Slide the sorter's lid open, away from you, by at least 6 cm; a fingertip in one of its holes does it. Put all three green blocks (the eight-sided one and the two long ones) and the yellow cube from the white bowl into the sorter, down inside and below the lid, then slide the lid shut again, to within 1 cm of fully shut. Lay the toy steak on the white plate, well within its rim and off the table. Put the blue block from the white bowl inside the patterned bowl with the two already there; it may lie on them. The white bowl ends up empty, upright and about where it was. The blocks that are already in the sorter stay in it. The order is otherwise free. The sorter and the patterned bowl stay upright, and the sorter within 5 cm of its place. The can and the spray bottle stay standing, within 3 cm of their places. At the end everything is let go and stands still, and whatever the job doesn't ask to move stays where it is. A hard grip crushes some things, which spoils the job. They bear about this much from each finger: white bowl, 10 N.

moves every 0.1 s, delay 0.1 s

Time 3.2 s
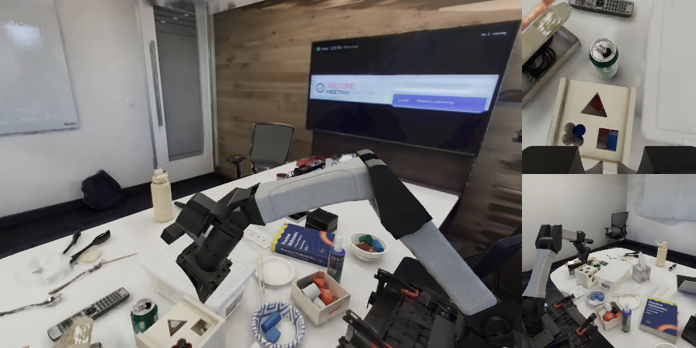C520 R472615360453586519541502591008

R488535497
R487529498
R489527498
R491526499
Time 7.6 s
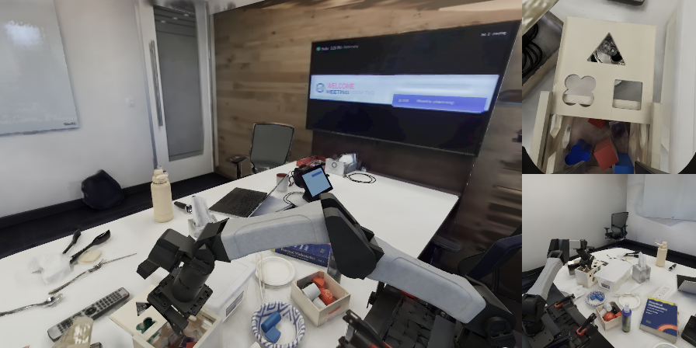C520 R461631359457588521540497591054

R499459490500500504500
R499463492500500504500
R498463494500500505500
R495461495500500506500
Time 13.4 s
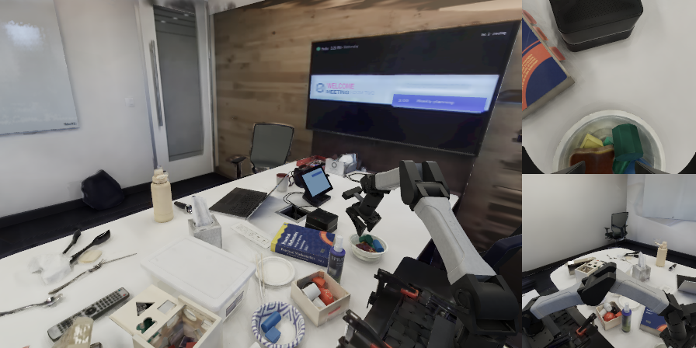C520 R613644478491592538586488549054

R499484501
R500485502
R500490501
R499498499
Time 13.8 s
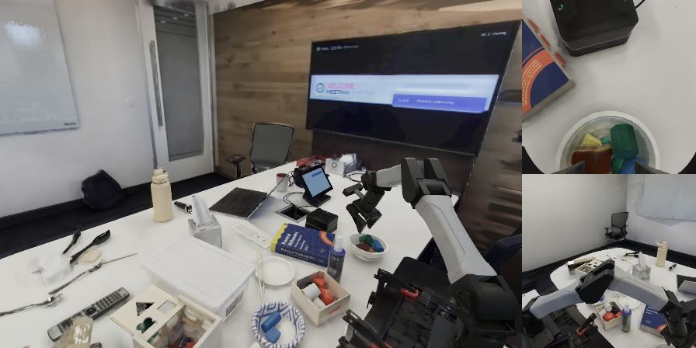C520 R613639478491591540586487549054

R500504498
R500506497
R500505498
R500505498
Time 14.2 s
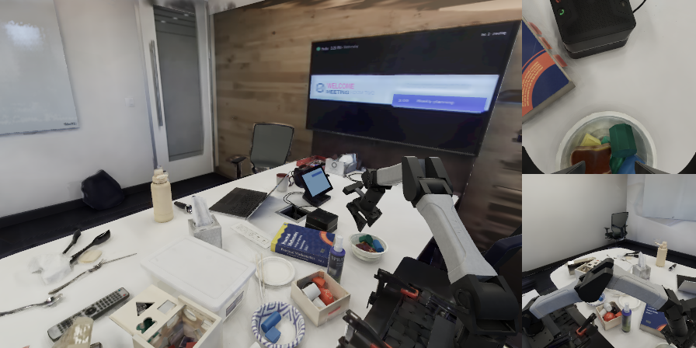C520 R613638478491591541586487549054

R500504499
R500503499
R500503499
R500503499
R500503499
R504509505499501500500
R507513510500502501500
R509516514500503501500
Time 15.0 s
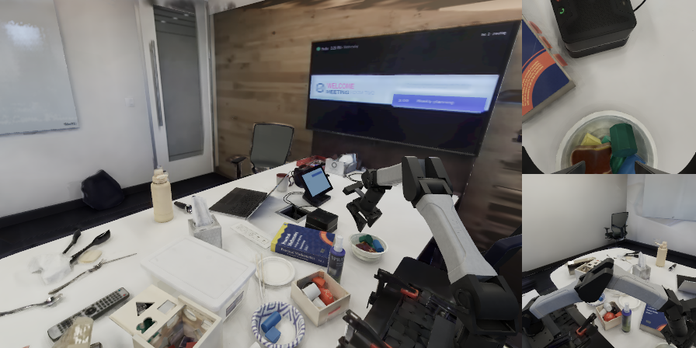C520 R613638479491591541586487549054

R508521509499503501500
R509523505498503501500
R510521503498503501500
R510518504499503501500
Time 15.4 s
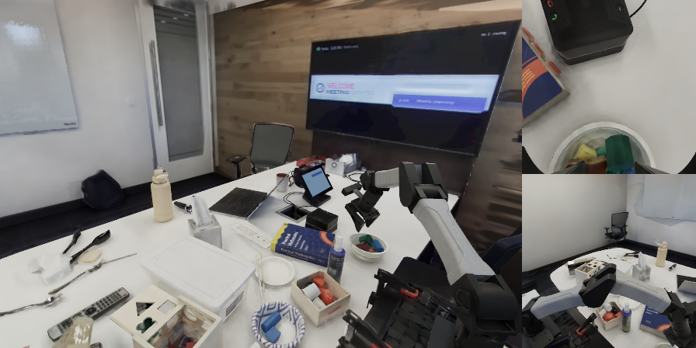C520 R613642482491590542586486548054

R511516504499503502500
R510514502499503501500
R509516501498503501500
R509517500498503501500
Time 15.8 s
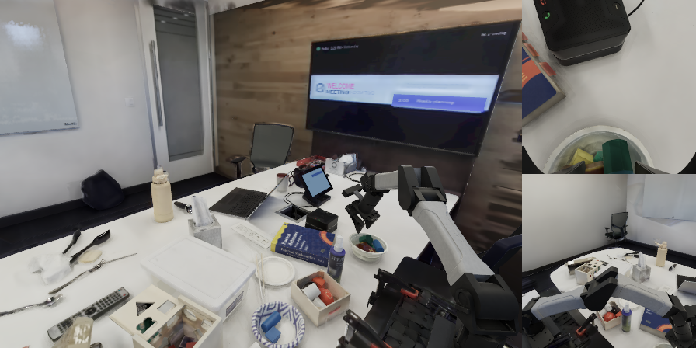C520 R614643484490590543587486548054

R508517499498503501500
R508515498498503501500
R508513498498503501500
R508512499498503501500
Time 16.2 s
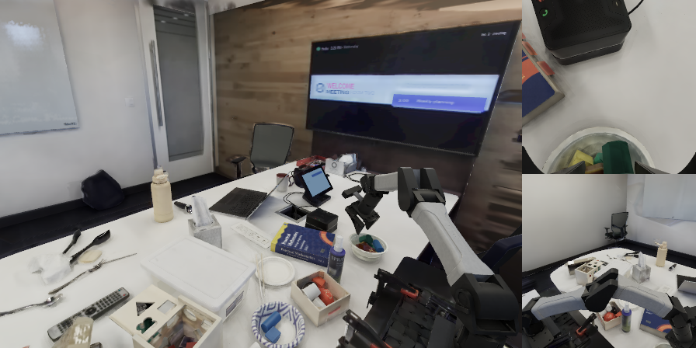C520 R614645484490590542587487548054

R508512499498503501500
R507510498
R504506498
hold
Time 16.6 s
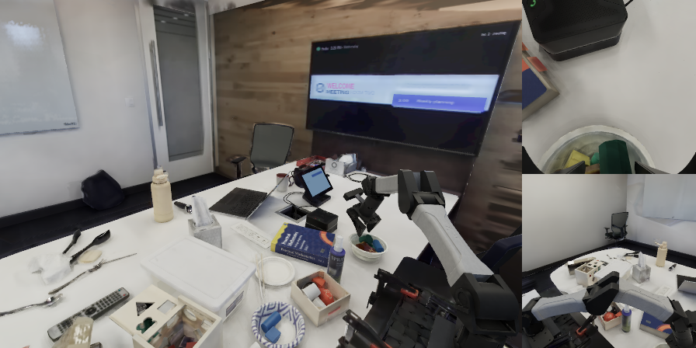C520 R616648483491591541588488546054

R499497502
R499497502
hold
hold
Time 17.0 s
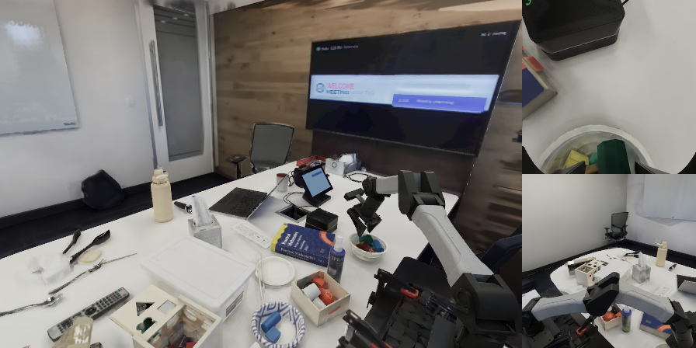C520 R616648484491591541588488546054

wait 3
R502506500500499498500
R505511500500499496500
R506517500500499496500
R506521500500499496500
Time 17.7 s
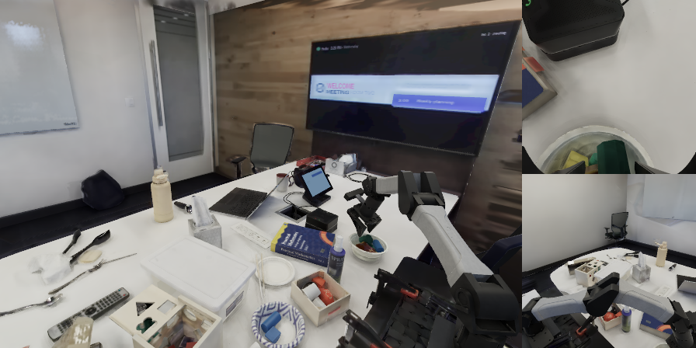C520 R616649484491591541588488546054

R505520499500499496500
R505517499500499496500
R505512498499499496500
R505510496499499496500
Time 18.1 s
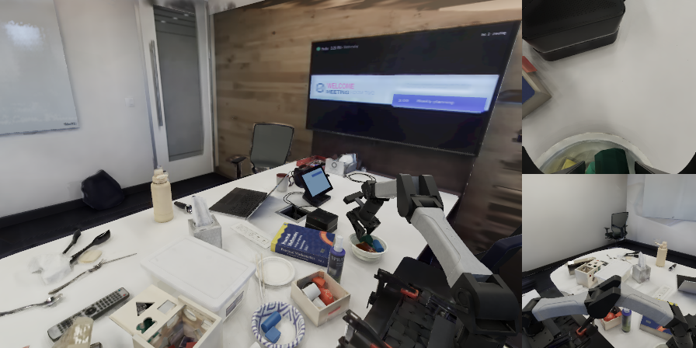C520 R616652485491590543588487546054

R505509496499499496500
R504507497499500496500
R504507496498500497460
R504507496498499497460
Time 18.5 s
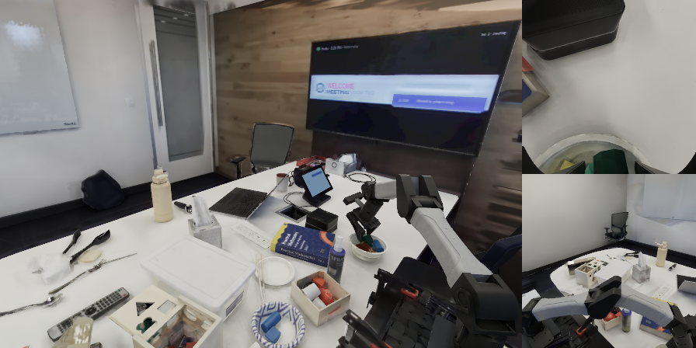C520 R617653485492590543588486545048

R502507496499499498460
R502506496499499498468
R502500498500499498468
R503493500501500498468
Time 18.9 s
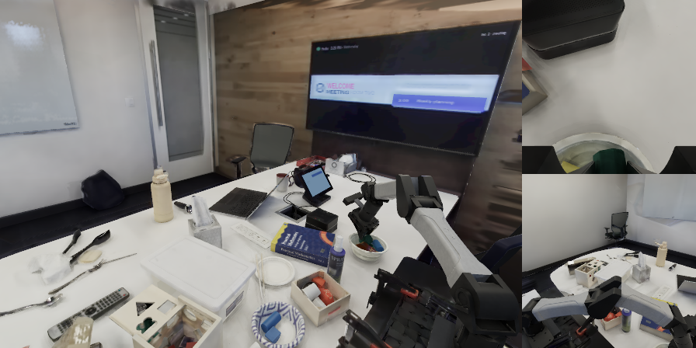C520 R617653485493590543588485546033

R503482502
R502471503502500499490
R501457504503500499490
R500444505504500500490
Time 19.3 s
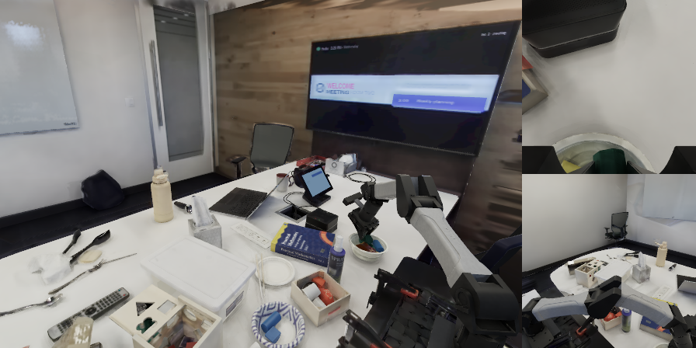C520 R617653485493590542587485546033

R500432505506501500490
R500423508508501501490
R500418509509501501490
R499419509509501501490
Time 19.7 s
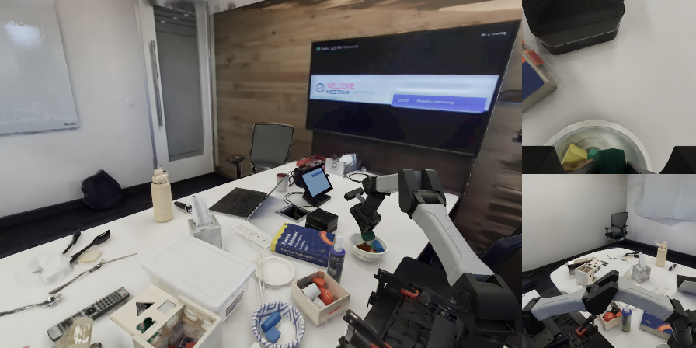C520 R617644482494591540587486547032

R499421509510501501490
R499421509511501501490
R500431512512501501490
R500440512511501501490
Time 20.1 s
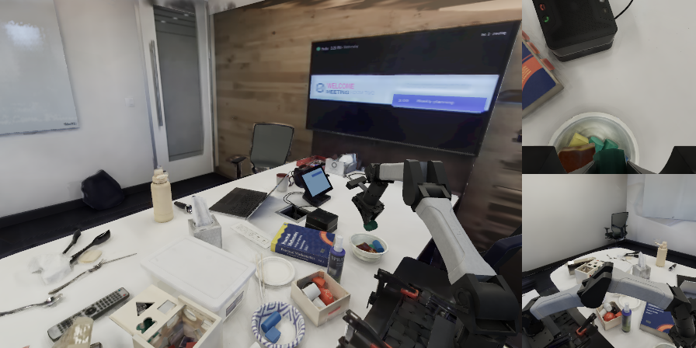C520 R617632482494591541587485547032

R499453510509500501490
R499462508507501501490
R499463507507501501490
R499463508507501501490
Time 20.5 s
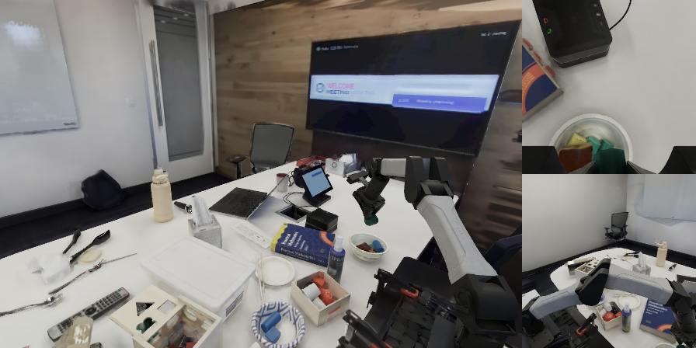C520 R617628483494590543587484546032

R499463509507501501490
R499464509507500501490
R500468509507500501490
R500478506505500501490
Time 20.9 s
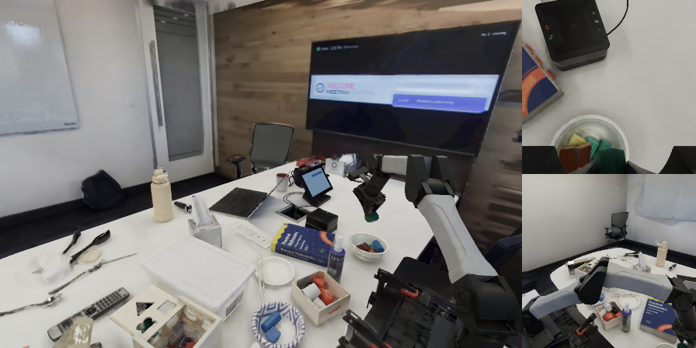C520 R617622484494588546587482546032

R500492502
R500505499
R500511498
R500511498
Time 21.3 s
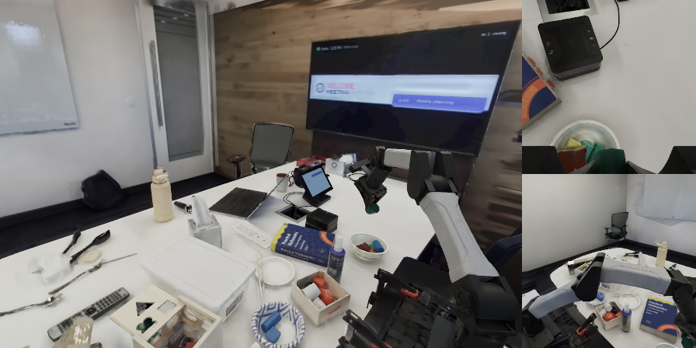C520 R617616485494586550587480545032

R500510498
R500510498
R500510498
R500510498
R501510498
R501510498
R495509498
R479508499499499501490
R454506499499496502490
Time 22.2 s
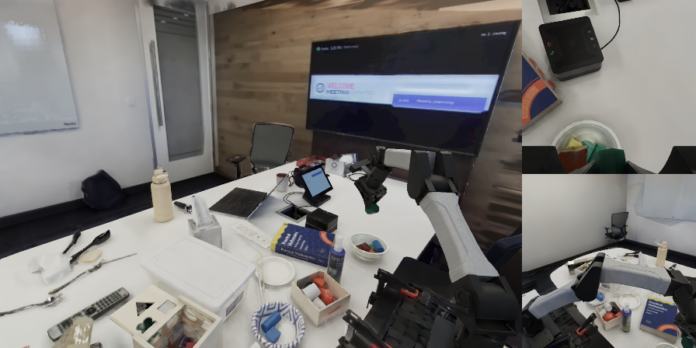C520 R617616486493586551587481544032

R425504496498493503490
R391500491499489505490
R366496483499487507490
R352493470499487508490
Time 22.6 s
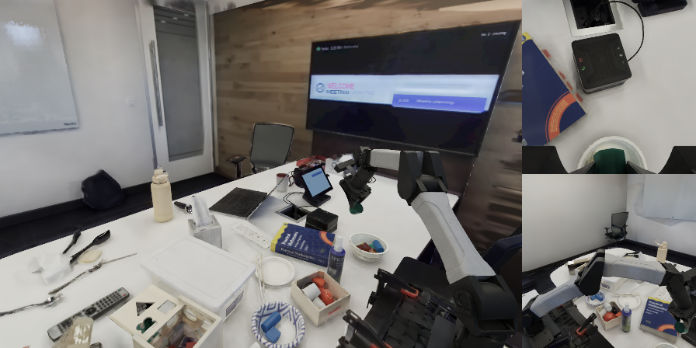C520 R595617485486586550585484551032

R399488476500492506490
R397483466500492507490
R385477453500491508490
R363473431499489510490
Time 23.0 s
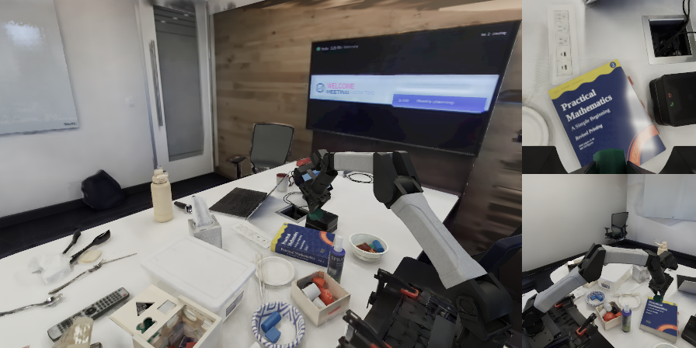C520 R554619475473586544577492564032

R394472443500491508490
R386468425500489510490
R386464410499489511490
R425464436500495509490
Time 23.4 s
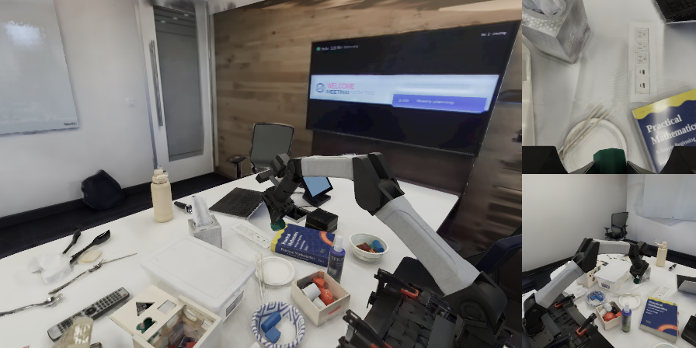C520 R514618452461585534566500575032

R416463416499492509490
R410463392497489510490
R438466421498494508490
R435465401497491509490
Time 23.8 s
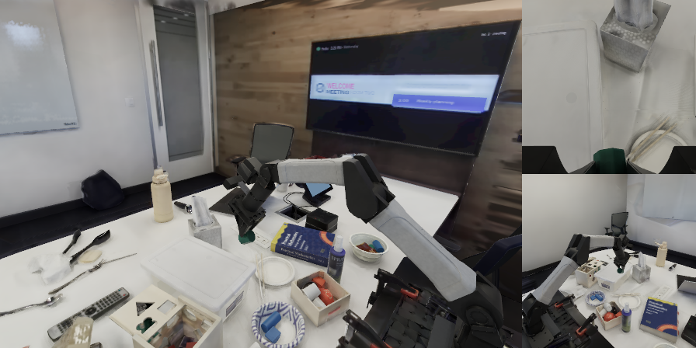C520 R487615424452584525556508582032

R437464387496490510490
R442462375495490510490
R462465408496493507490
R470466409496494507490
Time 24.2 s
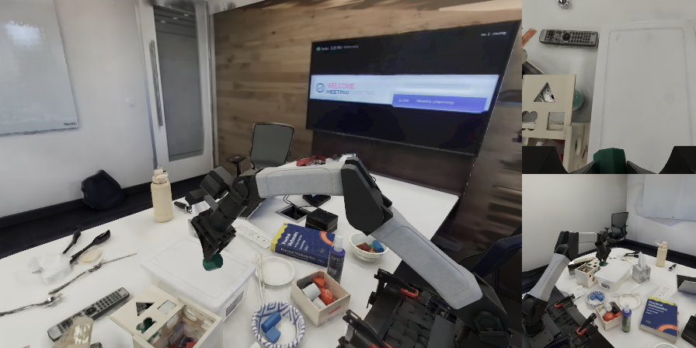C520 R467612388444582513544516588032

R477467416496495507490
R483467422496496506490
R487467430497496506490
R491469447498497506490
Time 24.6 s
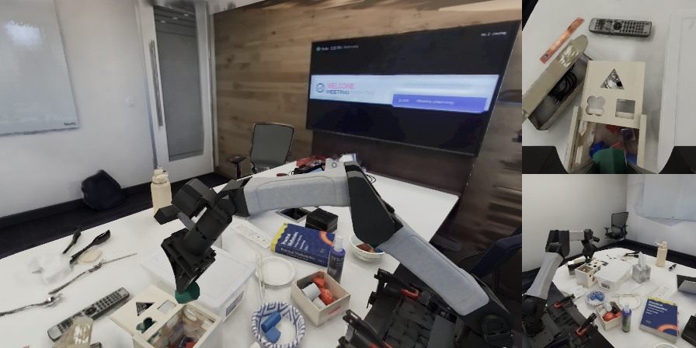C520 R459610361441581503536523590032

R496471472499499505490
R499472490501501505490
R500474501501502504490
R500474502502501504490
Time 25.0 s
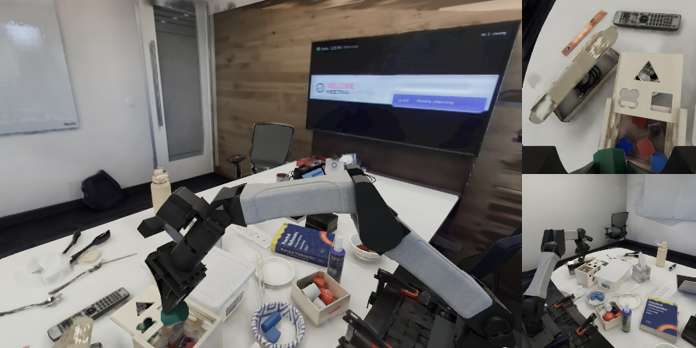C520 R457609349441580499533525591032

R500473502502501504490
R500473502502501504490
R500475502502501504490
R499481502502501504490
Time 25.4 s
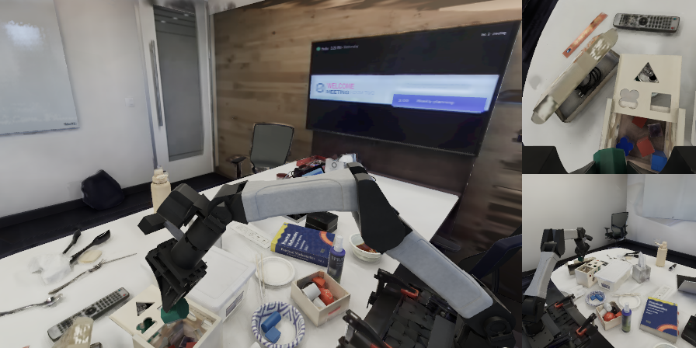C520 R457606349439580499533526591032

R500491501
R501503500
R501510499
R501511499
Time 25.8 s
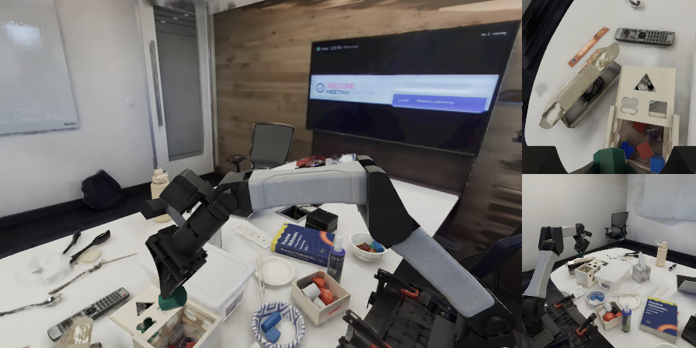C520 R457600350436577501532525591032

R500508499
R500508498
R500507499
R500507498
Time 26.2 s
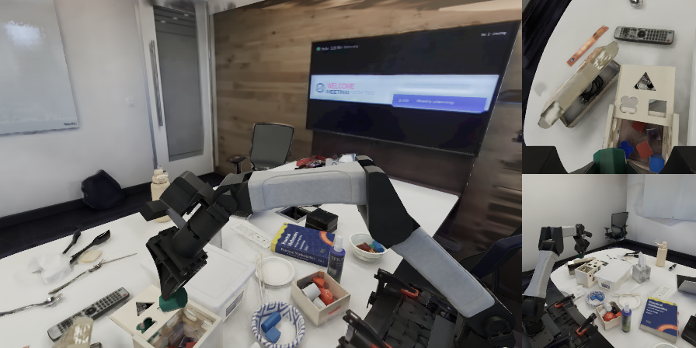C520 R457601350437577501533525591032

R500506499
R500506499
R500506499
R500521499499500497490
R499535500499500494490
R500543500499500493490
R499546501500500493490
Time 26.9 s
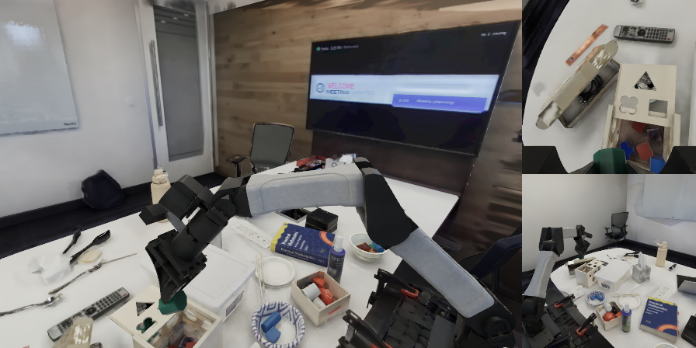C520 R457605350438578501533525591032

R496539502501500496490
R494534503
R495535504502501498490
R498540504502501496490
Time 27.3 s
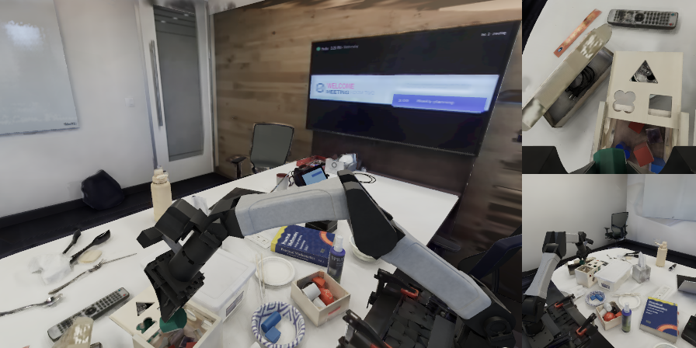C520 R455616351440580502534524591032

R499544504501501495490
R498544504501500496490
R496540503502500498490
R494535503
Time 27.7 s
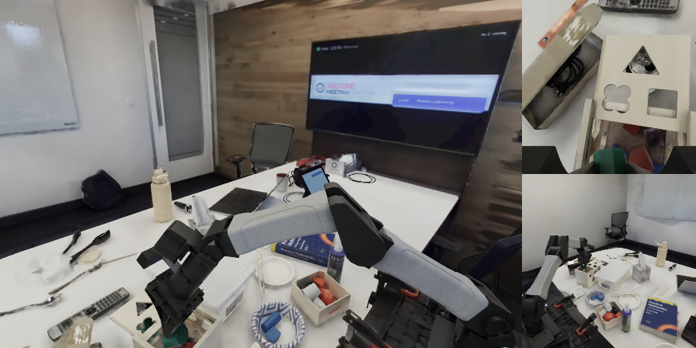C520 R455629352443582503536522591032

R495534503
R497537503
R499541503
R498534502502499499490
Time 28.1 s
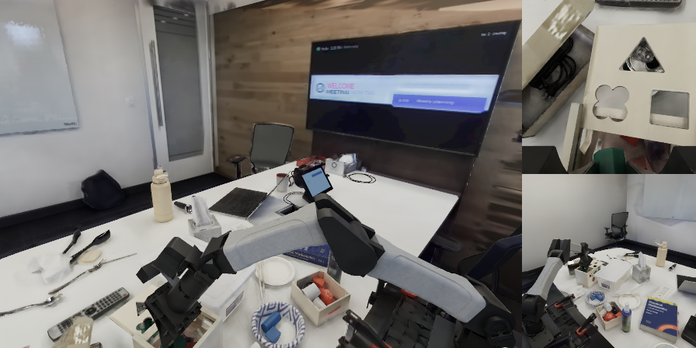C520 R453639352443582504536521591032

R497525502
R496514502
R498512502
R498510502502499500517
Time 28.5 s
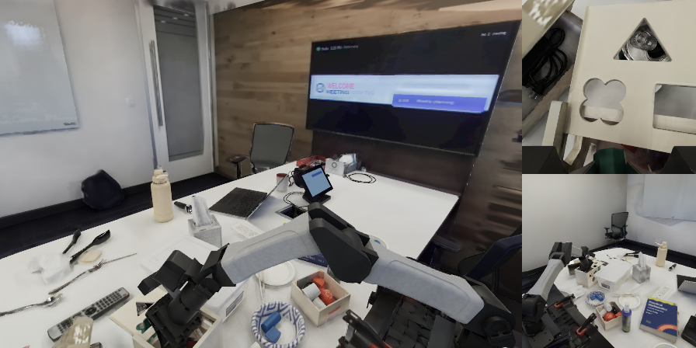C520 R452646353442582505537521591032

R499509502502499500517
R499508502501499500516
R500506501
R498498501501499501500
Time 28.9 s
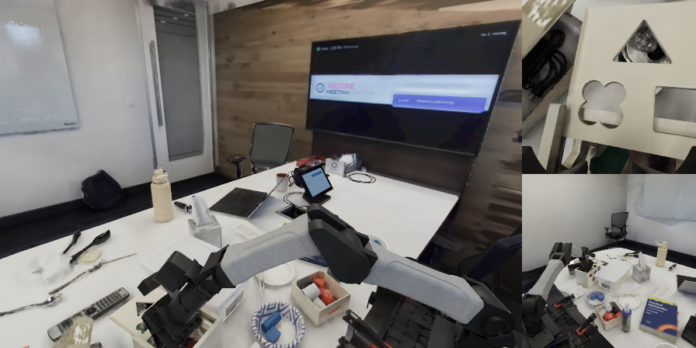C520 R452646353442581505537521591048

R495489501501499502500
R495478501
R495467501501499503500
R495453500501499504500
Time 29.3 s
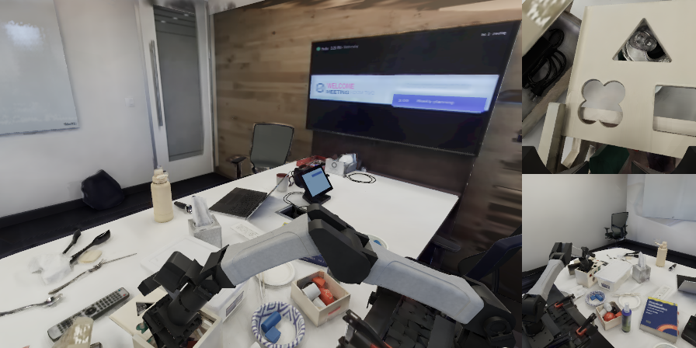C520 R452647353443582505537520591047

R493437500501499506500
R502423499501499503500
R509416498501499501500
R514416499501499501500
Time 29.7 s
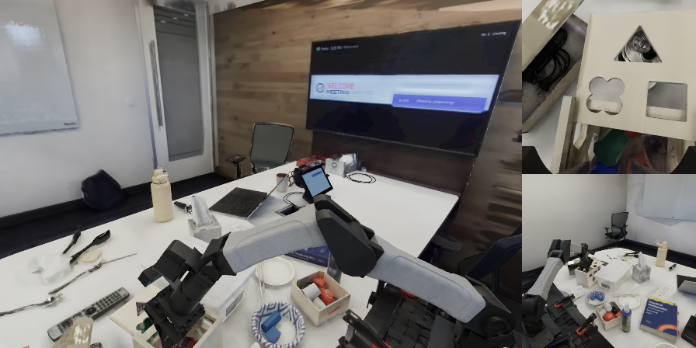C520 R456637352446584505538519591047

R514420501502499502500
R508442501502499502500
R503464501502499502500
R498480502502499502500
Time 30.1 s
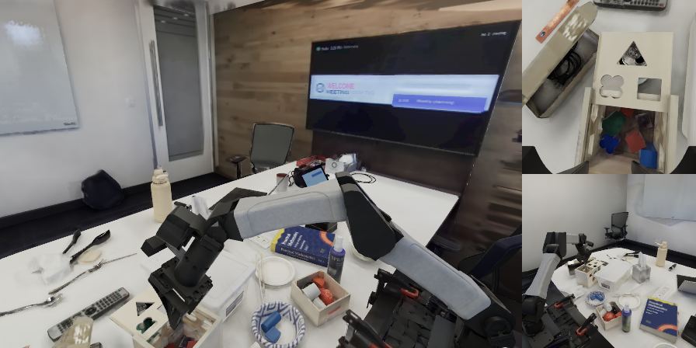C520 R461619352449586505538518590047

R497484502502499503500
R495483502502499504500
R496483502502499503500
R496483501502498503500
R496483501501498503500
R496483501501499503500
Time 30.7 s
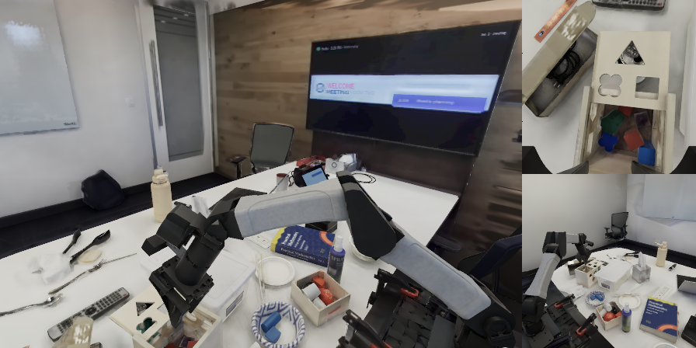C520 R461619352449586505539517591047

R496484501501499503500
R496486500501499503500
R498489501
R498491500
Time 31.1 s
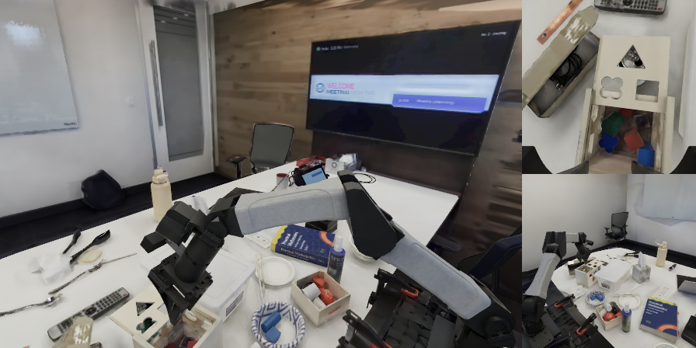C520 R461617352448585505538517591047

R499494500
R499498500
hold
R501502500
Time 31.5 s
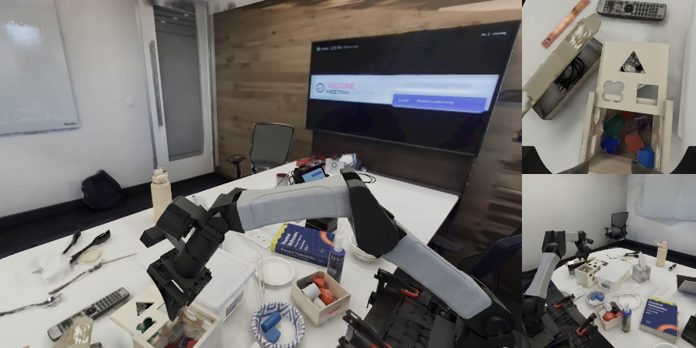C520 R460615352447584505537518591047

R501502499
R501503499
R501503500
R501503500
R501503500
R501503500
R501502500
R502503505
R505505520501501498500
R512509542502501497500
R521513571503502496500
R532517597504503494500
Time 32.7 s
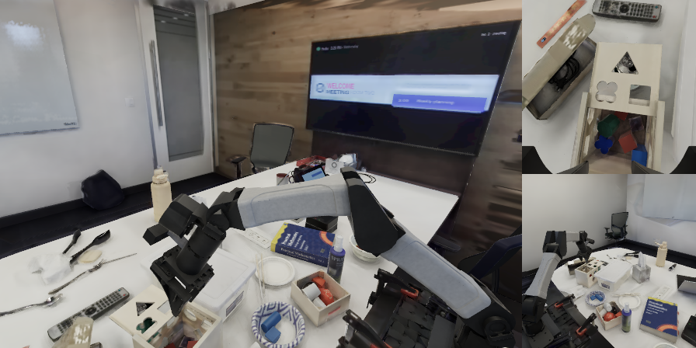C520 R461615358447585507538516591047

R547523614505502492500
R562528620504501490500
R576533621503499489500
R557532577501496490500
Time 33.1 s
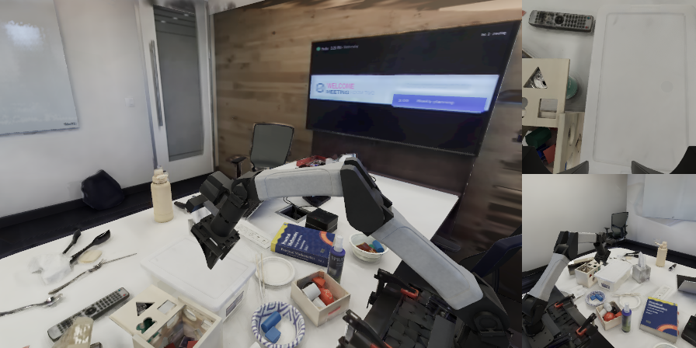C520 R476616398452586517546508588047

R566537575500495490500
R583543579498495490500
R607549589496495489500
R588547566495497490500
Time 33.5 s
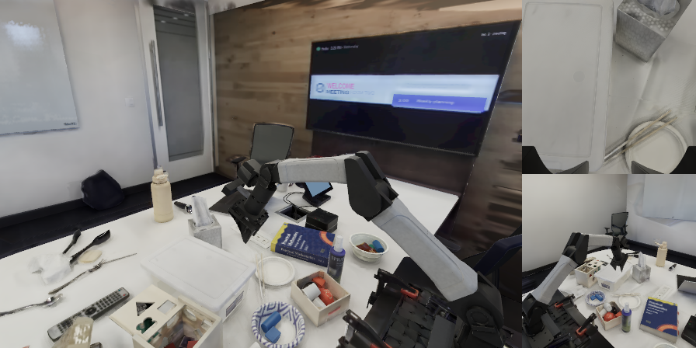C520 R499617428458588522548501588047

R600550564495498490500
R607547557495496493500
R621545553495494494500
R591540534495495496500
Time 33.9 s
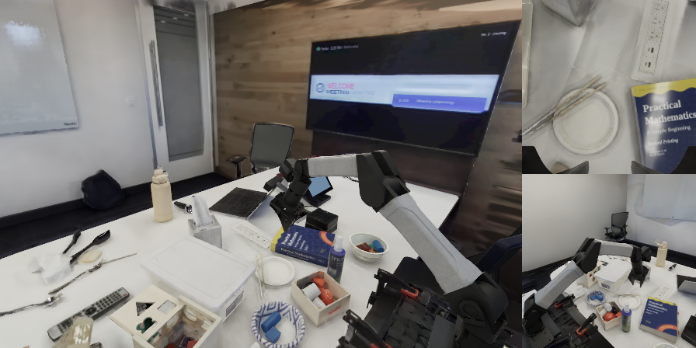C520 R534624454466591523551498586047

R599542528495497496500
R601544518494496497500
R607548510492495498500
R612549504492496499500
